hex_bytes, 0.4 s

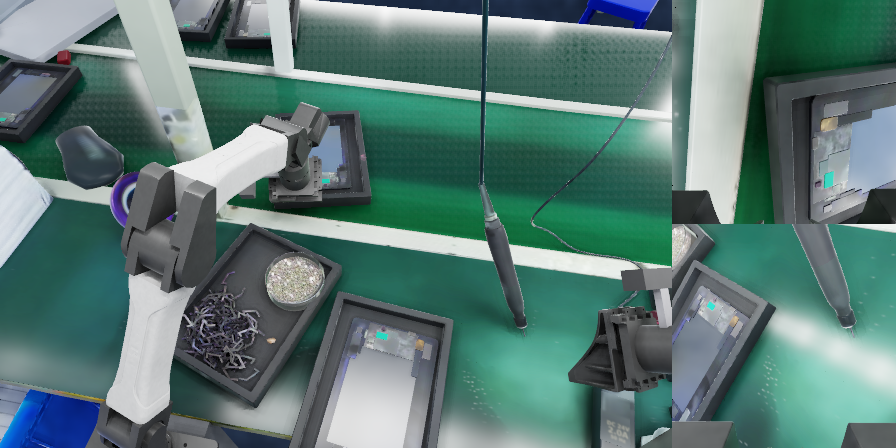R 345 627 206, -51 77 37, 86 43 29, 20. L -36 699 615, -3 92 40, -2 -40 91, 34. Camera 771, 0 80 60, 100 0 0

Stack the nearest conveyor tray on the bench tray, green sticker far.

7F9803805800800800BA17FB8028037EE8077F68A7
